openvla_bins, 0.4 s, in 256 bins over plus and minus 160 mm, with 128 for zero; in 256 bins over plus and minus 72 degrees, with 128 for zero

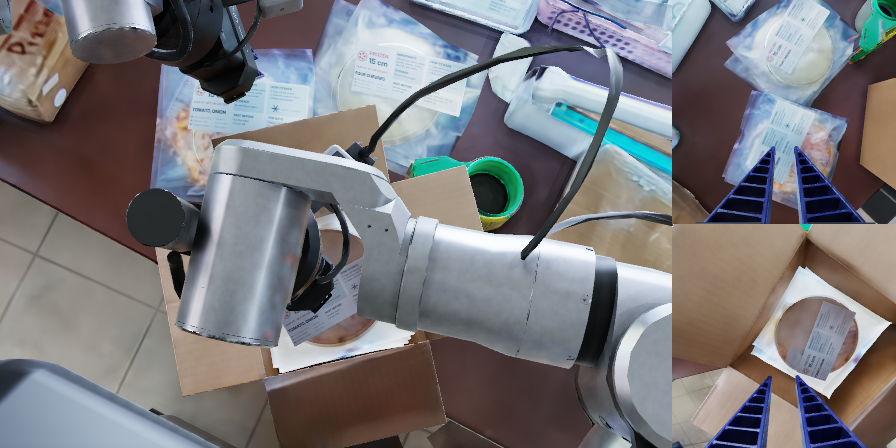R -53 35 779, 5 3 100, 74 67 -5, 26. L -89 -176 883, 38 5 92, 32 93 -19, 21. Camera 1004, 0 -20 -98

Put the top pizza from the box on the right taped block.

178 108 149 148 148 110 62 128 128 128 128 128 128 50
